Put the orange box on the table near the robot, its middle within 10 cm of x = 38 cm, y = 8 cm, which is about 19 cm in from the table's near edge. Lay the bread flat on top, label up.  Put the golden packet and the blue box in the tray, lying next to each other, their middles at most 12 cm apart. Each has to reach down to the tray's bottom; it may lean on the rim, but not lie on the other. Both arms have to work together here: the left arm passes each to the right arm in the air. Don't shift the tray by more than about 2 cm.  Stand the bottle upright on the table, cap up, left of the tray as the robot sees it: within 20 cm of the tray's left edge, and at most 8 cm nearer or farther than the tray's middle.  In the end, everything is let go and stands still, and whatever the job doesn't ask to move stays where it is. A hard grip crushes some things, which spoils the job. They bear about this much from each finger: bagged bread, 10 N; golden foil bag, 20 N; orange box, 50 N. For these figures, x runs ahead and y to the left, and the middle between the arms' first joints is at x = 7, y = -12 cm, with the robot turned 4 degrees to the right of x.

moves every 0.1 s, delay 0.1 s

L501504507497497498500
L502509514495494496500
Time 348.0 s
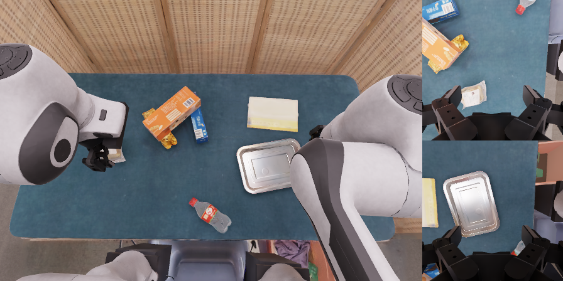C569 R565642290501600500493500400085e556556172 L440639301501600502494502400085e432556183

L504520531488486491500
L506531547481479486500
L506541563475473483500
L506549574471470481500
L506553580468469481500
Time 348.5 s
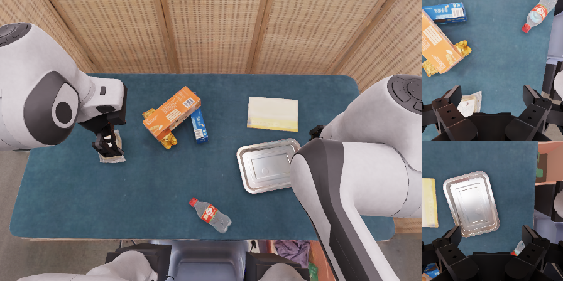C569 R565642290501600500493500400085e556556172 L442645312516598490513488402085e432551203

L507554582467469480500
L508552582467471480500
L508550582467473479500
L508548582468476479500
L507547583468478478500
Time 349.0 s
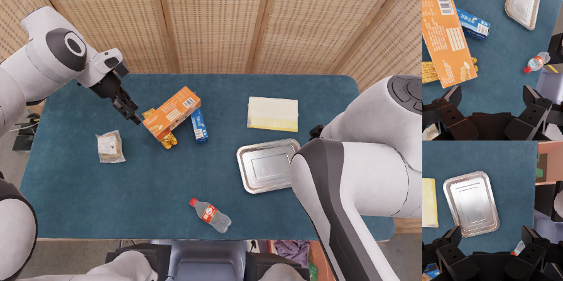C569 R565642290501600500493500400085e556556172 L445663337548581468539447425085e431557251

L507548583469480477500
L507548583469481477500
L508549577471483477500
L509549572473485477500
L510544558480490479500
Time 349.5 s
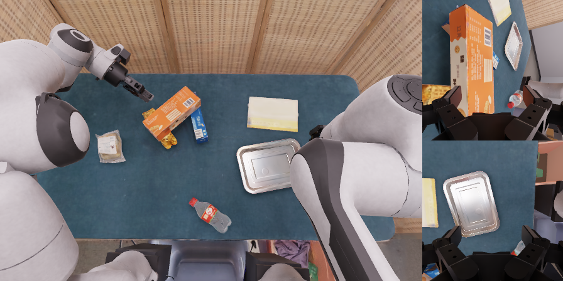C569 R565642290501600500493500400085e556556172 L449681361577549460536414464085e422589286

L509538547486493481500
L506523535494497487500
L504514521496499490500
L503506511498501494500
L502500507498501496500
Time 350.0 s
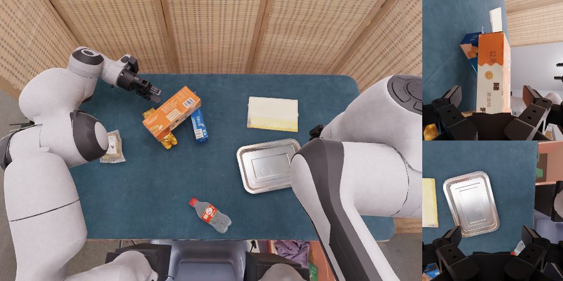C569 R565642290501600500493500400085e556556172 L453696373588527461521404481085e414622296

L500497505499500497500
L500496504
L500496502498500497500
L500497501498500497500
hold
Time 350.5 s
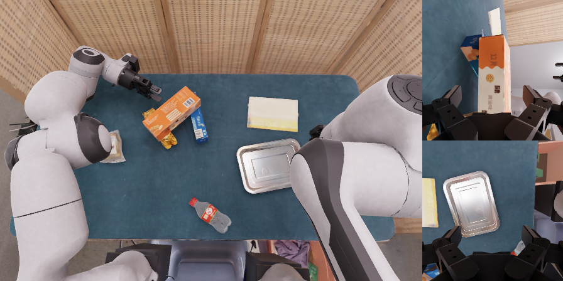C569 R565642290501600500493500400085e556556172 L453695374588526460520404481085e414627296

hold
hold
hold
hold
hold
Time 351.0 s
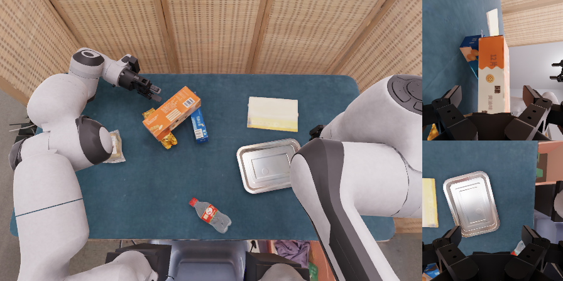C569 R565642290501600500493500400085e556556172 L453696374589524460518403482085e413630296

hold
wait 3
L505501497
L509502495
L520505490
L530507486500499501500
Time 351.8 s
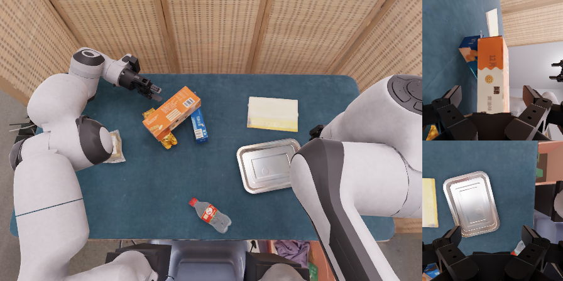C569 R565642290501600500493500400085e556556172 L454696374589523460517403482085e414629296

L538509483
L542509481
L537508480
L530506481
L519504485502498501500
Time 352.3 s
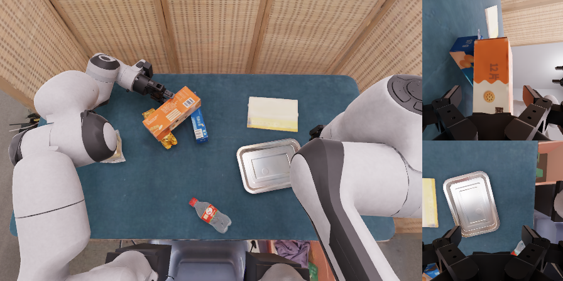C569 R565642290501600500493500400085e556556172 L467699370588522459517403484085e419622297

L511503488502498501500
L504501492503498501460
L501501494503498502460
L501500496503498502460
L501499497503498502469
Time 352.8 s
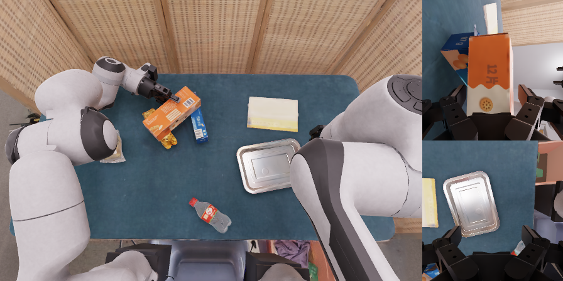C569 R565642290501600500493500400085e556556172 L471700367589522459517403485068e421618297

L501497497503498502478
L501495497503499501487
L500495497503499502495
L500493496503499502500
L500483496503499502500
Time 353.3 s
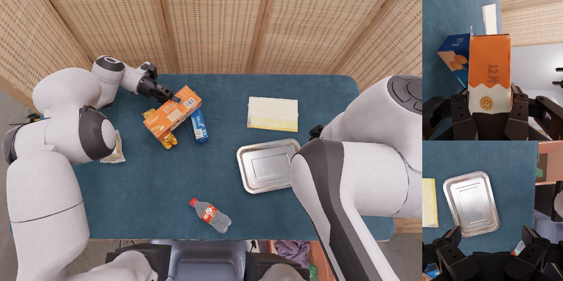C569 R565642290501600500493500400085e556556172 L471698368589522460517403484045e421616296

L500472496503499501500
L500464496503499501500
L500459495
L500468494
L500479492
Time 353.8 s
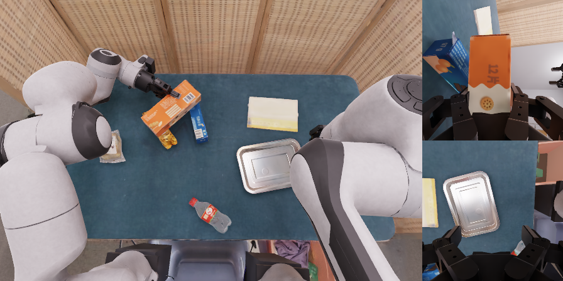C569 R565642290501600500493500400085e556556172 L471689369589524460518403481045e421610295

L500489491
L500496491
L500498492
L500497494
L500496495
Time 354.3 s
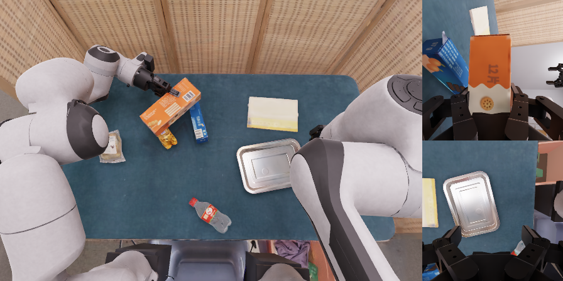C569 R565642290501600500493500400085e556556172 L471686367589524460518403482045e421606294

L500496497
L500498499
hold
L500502501
L500503501
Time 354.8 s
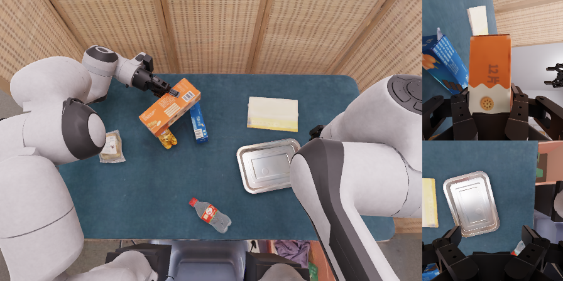C569 R565642290501600500493500400085e556556172 L471684366589524461518403483045e421603293

L500503501
L500502502
L500501502
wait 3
L499502493501502501500
L498503484503503502500
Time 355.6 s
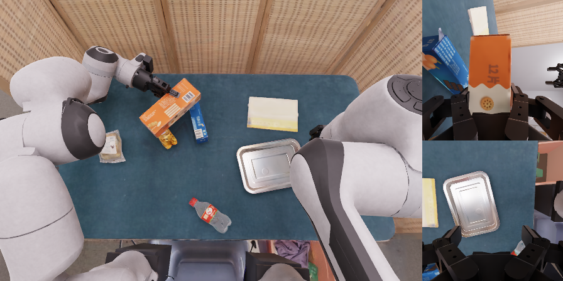C569 R565642290501600500493500400085e556556172 L471685366589524461518403482045e421602293

L494506462506507505500
L491508441509510508500
L487507423512513511500
L486505412513515512500
L485503406514515513500
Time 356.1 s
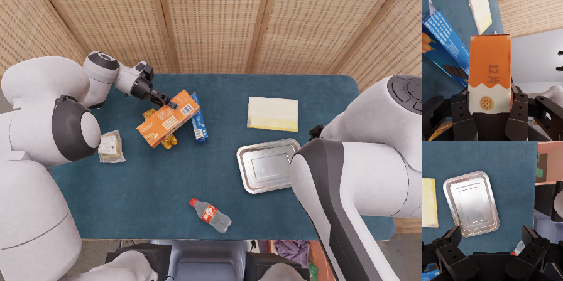C569 R565642290501600500493500400085e556556172 L469689354585531456520406471045e422594289

L484503403515516513500
L484503402515516513500
L483503402516516513500
L483503403516515513500
L482503404516515512500
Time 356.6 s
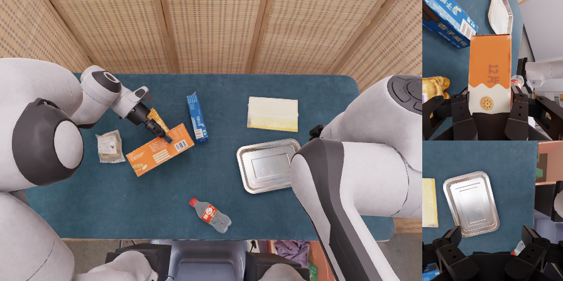C569 R565642290501600500493500400085e556556172 L465692323571549449524416451045e428573275

L483509414514514511500
L484515425513513510500
L487522448509509508500
L490527467506507505500
L492523484504505504500
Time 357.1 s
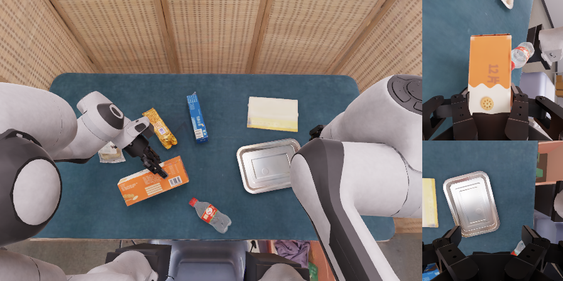C569 R565642290501600500493500400085e556556172 L461698297558563449525427436045e432560260

L493518494502504503500
L495511500501503502500
L496507501501503501500
L497506502501503501540
L497505502501502501540
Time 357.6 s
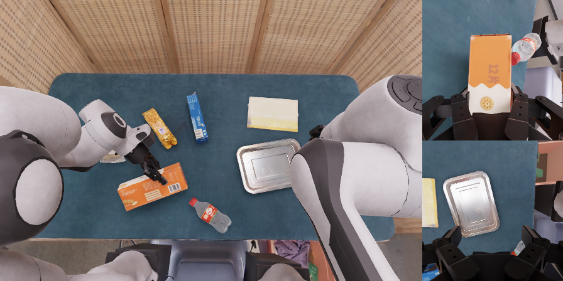C569 R565642290501600500493500400085e556556172 L460702294556566450525429434046e432560260

L496506502500502501538
L494506503500502501529
L488508505500502501521
L482510507500502501512
L475511511
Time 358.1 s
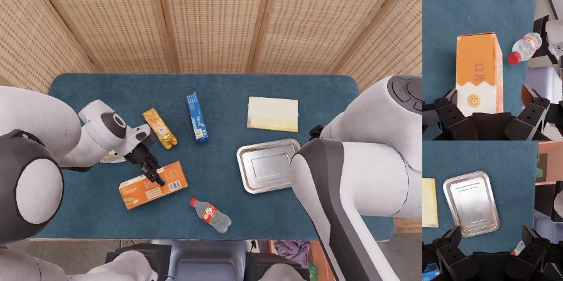C569 R565642290501600500493500400085e556556172 L459703294556566450524429434084e432561261

L469512513
L466510514
L464508514
L473505510
L483502506498503499500
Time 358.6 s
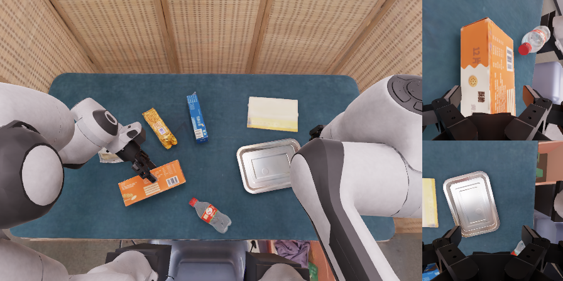C569 R565642290501600500493500400085e556556172 L450706298555568452526431433085e430563264

L491501503498503499500
L494500501498503499500
L495500501497503500500
L495500500497503500500
L495501501
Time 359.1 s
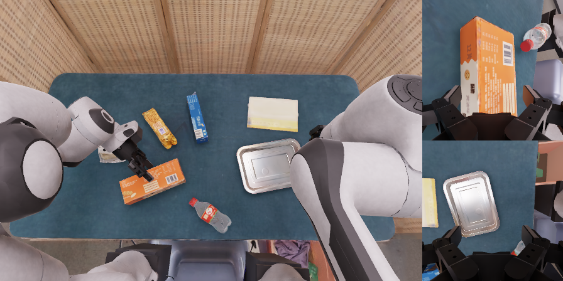C569 R565642290501600500493500400085e556556172 L448706298555567451525430433085e429564265

L496501501
L497501501
hold
hold
hold
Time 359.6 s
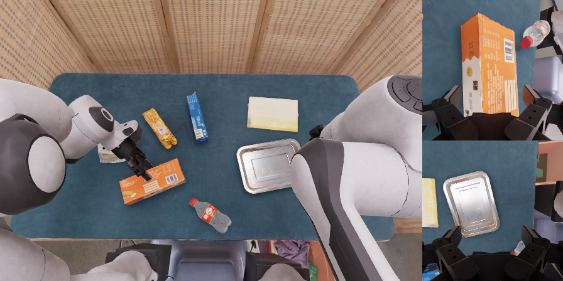C569 R565642290501600500493500400085e556556172 L446707299554566449523429433085e428565266

hold
hold
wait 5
L500494502
L499490505
L497475510
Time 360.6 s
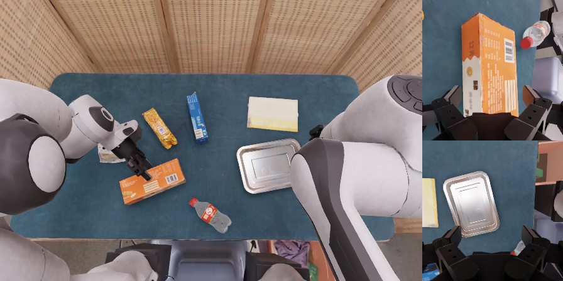C569 R565642290501600500493500400085e556556172 L446706299554566448524429434085e428564266

L495462514
L488452519500496504500
L482447522499492509500
L470454527496485518500
L462462530494480525500
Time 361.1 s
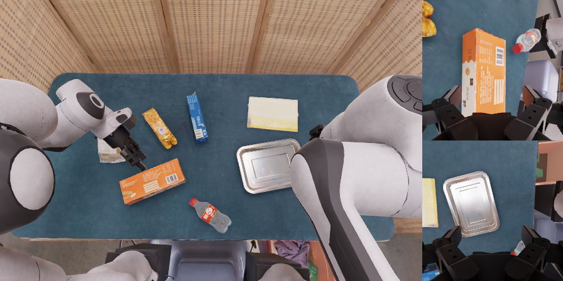C569 R565642290501600500493500400085e556556172 L443693305553568449531429436085e428561260

L455473534492475531500
L453480536490473534500
L452490539489472536500
L452498541489471537500
L452509543489471538500
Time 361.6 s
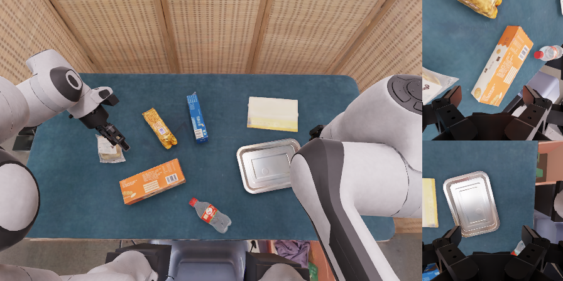C569 R565642290501600500493500400085e556556172 L425682318536582455575446461085e428558255

L451520545489471538500
L452527545490473536500
L453530546490474535500
L462527539493479528500
L470523532494484522500
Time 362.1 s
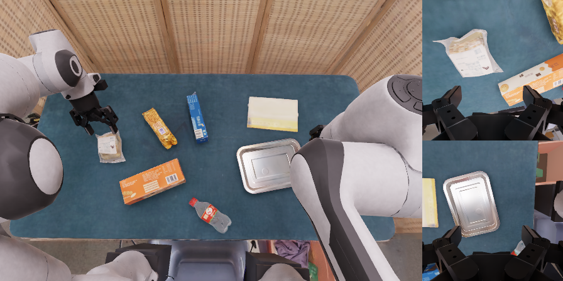C569 R565642290501600500493500400085e556556172 L407685331513587453599485499085e429563264

L483515521496491513500
L491509513497496507500
L497505508498498503500
L499503505
L500502503
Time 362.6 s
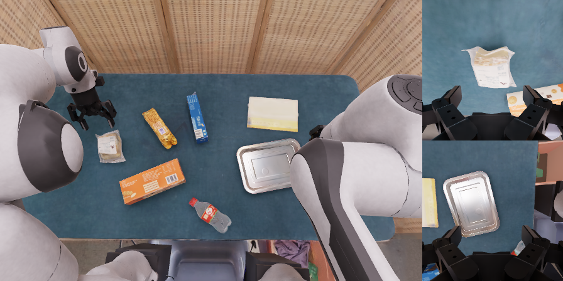C569 R565642290501600500493500400085e556556172 L401689337506587450600499510085e430570272

L500503502
L501504502
L501503502
L501502501
hold
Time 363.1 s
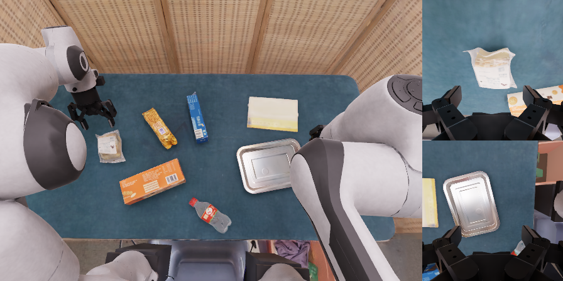C569 R565642290501600500493500400085e556556172 L401690337505586450600500510085e431570273

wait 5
L502505497
L502510494
L502524487
L503536480501498500500
L503547476
L504553473
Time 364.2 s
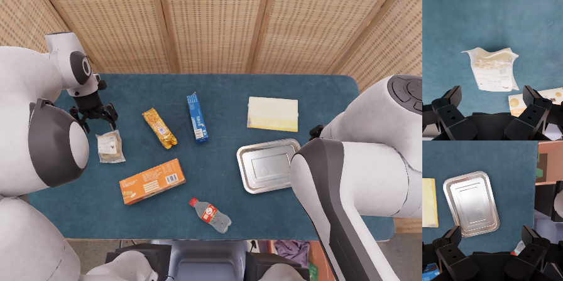C569 R565642290501600500493500400085e556556172 L401695334505586448599501510085e431572275

L505548475
L505542478
L505530485503500499500
L505520491503501499500
L505512496504501499480
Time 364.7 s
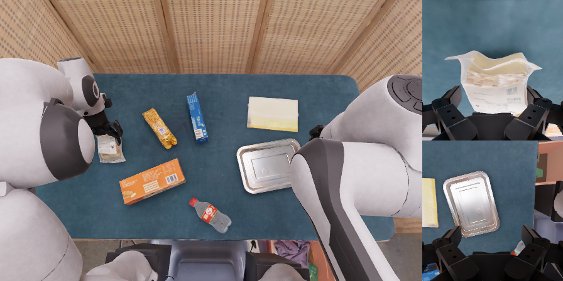C569 R565642290501600500493500400085e556556172 L401710326505585448599502512085e431575277

L505507499504501499480
L505505500504501499483
L505505500503501499492
L505504500503501499500
L505502500503501499500
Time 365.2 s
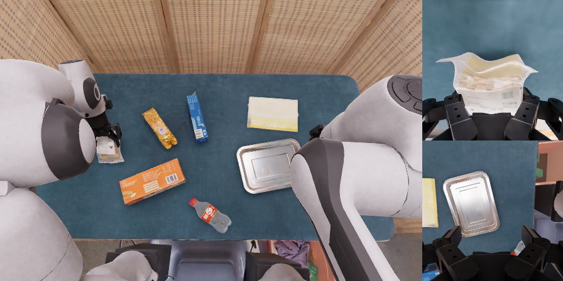C569 R565642290501600500493500400085e556556172 L401711326505585448599502512065e431575277

L505496500503501499500
L505490500503501498500
L504475500
L504460499
L503448498
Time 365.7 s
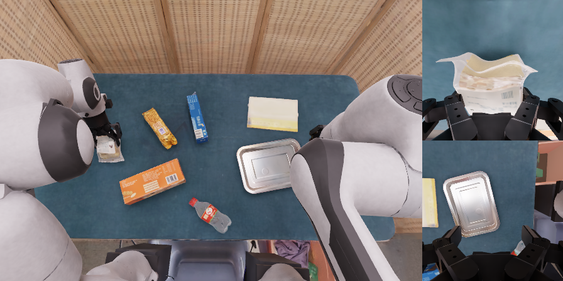C569 R565642290501600500493500400085e556556172 L401709327505586450599501512065e431573276

L502440495
L500447493
L498457491
L497473489498501501500
L497485489497501502500
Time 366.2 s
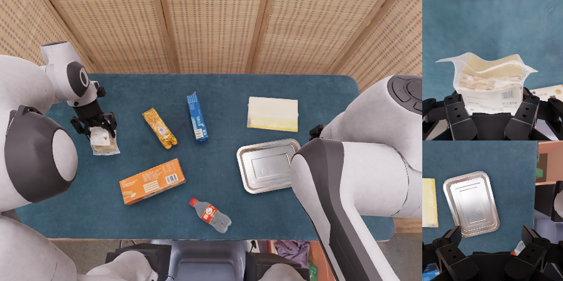C569 R565642290501600500493500400085e556556172 L403693329508588453599498512065e431566268

L496492489497501502500
L496494490497501502500
L496494491497501502500
L495493492497501502500
L496493494498501502500
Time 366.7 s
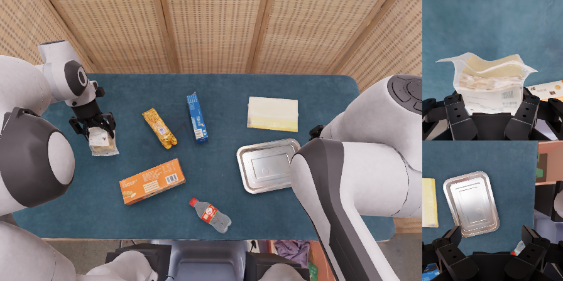C569 R565642290501600500493500400085e556556172 L403692327507587451599498512065e431565267

L498494497
L500496498
L501498499
hold
hold
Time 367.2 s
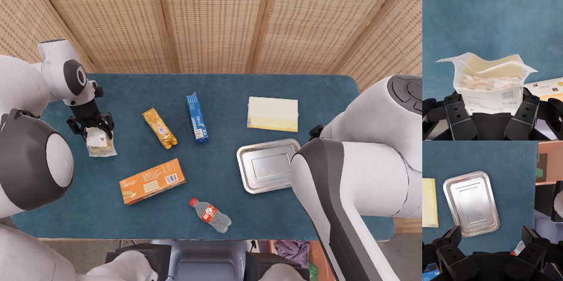C569 R565642290501600500493500400085e556556172 L402690326506587450599500511065e431564266

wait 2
L506500496
L512500491
L529500479
L543499470
L555499461
L562499457503501500500
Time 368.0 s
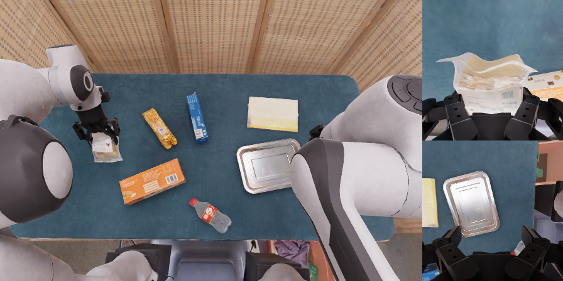C569 R565642290501600500493500400085e556556172 L410690319506585448599500512065e433562262

L565498454504501500500
L565498453504501500500
L564498454504500499500
L563499455505500499500
L554506463505499499500
